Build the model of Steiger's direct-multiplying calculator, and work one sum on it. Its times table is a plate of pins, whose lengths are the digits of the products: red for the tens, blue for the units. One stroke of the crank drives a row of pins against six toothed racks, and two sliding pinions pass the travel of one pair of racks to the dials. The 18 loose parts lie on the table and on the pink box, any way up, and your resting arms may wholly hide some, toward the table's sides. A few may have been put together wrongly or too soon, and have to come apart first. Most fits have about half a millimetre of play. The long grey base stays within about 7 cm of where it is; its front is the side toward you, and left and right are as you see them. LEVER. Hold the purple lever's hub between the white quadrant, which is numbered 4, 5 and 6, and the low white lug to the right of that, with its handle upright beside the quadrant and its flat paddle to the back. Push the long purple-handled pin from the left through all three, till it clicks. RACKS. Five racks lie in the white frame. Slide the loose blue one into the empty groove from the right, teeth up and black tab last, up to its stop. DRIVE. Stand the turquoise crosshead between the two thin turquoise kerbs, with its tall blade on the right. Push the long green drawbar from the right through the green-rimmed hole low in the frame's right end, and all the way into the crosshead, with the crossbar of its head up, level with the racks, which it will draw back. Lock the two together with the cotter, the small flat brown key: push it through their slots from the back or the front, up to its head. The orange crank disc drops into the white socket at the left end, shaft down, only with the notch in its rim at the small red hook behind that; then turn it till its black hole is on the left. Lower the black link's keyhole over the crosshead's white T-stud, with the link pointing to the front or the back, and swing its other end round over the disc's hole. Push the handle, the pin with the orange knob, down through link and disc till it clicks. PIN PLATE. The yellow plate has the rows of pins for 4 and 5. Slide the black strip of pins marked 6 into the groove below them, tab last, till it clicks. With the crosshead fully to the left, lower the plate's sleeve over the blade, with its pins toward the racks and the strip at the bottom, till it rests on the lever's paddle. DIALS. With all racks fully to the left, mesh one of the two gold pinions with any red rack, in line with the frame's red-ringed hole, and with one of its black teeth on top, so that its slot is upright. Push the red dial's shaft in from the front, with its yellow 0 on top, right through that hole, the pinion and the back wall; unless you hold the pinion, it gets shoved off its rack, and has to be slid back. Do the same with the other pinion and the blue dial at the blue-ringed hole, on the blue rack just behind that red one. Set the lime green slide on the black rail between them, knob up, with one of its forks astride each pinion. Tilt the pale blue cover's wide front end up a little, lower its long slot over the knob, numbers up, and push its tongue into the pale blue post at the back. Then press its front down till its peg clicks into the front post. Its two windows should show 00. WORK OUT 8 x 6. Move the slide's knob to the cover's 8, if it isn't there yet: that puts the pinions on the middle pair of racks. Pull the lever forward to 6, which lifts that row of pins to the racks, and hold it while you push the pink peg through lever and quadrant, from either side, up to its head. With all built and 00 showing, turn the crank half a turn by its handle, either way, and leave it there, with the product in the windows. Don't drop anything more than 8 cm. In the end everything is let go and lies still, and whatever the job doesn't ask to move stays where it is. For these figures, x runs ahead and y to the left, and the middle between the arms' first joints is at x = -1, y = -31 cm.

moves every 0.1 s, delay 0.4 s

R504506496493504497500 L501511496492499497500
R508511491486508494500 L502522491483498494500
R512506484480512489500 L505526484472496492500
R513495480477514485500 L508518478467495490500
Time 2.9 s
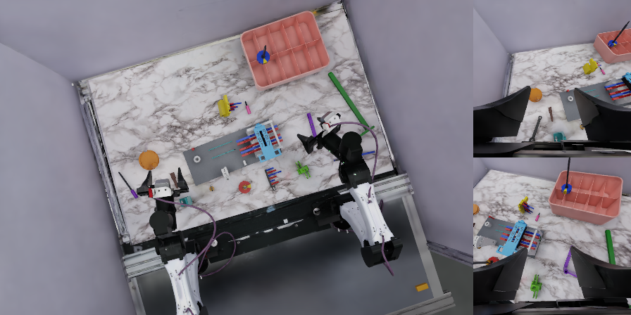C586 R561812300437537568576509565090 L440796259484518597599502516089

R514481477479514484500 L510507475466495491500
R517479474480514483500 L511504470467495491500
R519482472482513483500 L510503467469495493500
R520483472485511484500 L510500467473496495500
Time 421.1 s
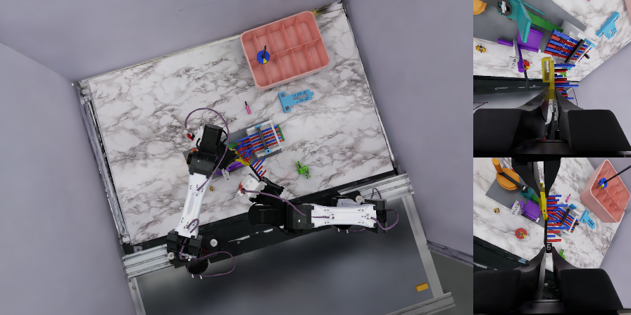C586 R521806252459566563559466573013 L498816273532593519558465574010

R496502502502498501490
R495504504
R494505505
R496508505501499500490
R497509504
R498508503
R498508501
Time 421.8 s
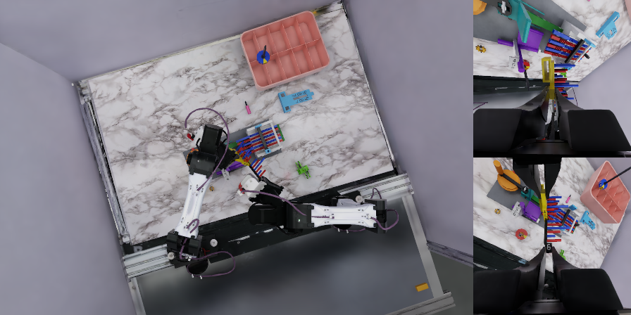C586 R521806253458565564559466573013 L498816273532593519558465574010

R499507501
R499507500
R499507500
R499506500
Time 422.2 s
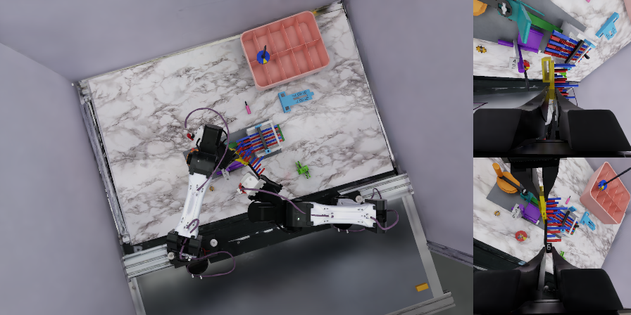C586 R520806254458565564559466573013 L498816273531593520558465574010

R500504500 L502499499
L502499498
L502500498
L501500498
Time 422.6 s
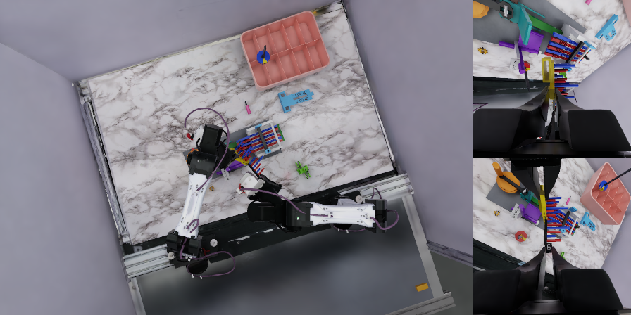C586 R520807254458565564559466573013 L497816273530593521558465574010

L501500499
hold
hold
hold
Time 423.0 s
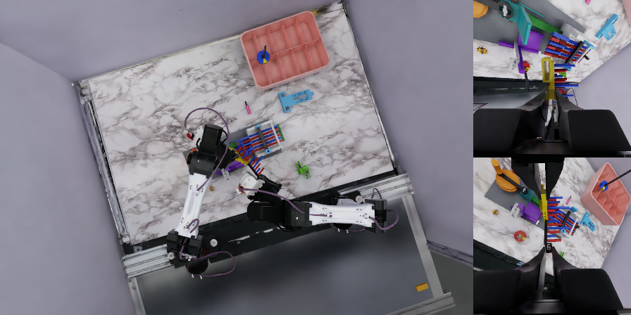C586 R520808255458565564558465574013 L497816273531593520558465574010

hold
L498501500
L498501501
L498501501
R497501502500500500506 L498501501
R495502504 L498501501
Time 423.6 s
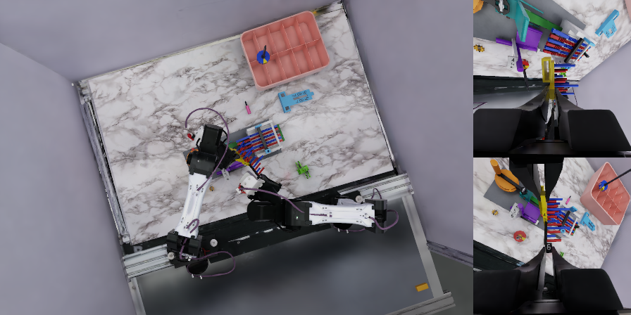C586 R520808255458565564558465573013 L498816273533592519558464573010

R492505507 L498501501
R489507508 L498501501
R488509510 L498502500
R489510509500499499500 L498502500
R491508508 L498502500
